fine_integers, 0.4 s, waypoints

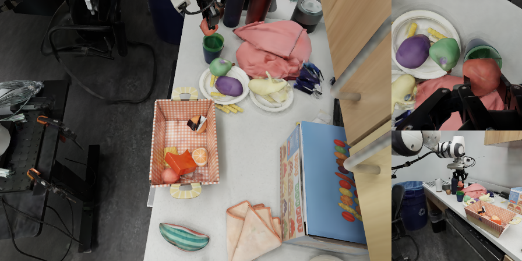R 758 239 201, 18 9 -98, -29 96 3, 38. Camera 654 -410 749, 6 45 -89, 100 -8 2
75830,23876,20053,-4298,29198,935,3787

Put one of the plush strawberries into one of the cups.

78058,25951,19600,-4597,29023,473,15
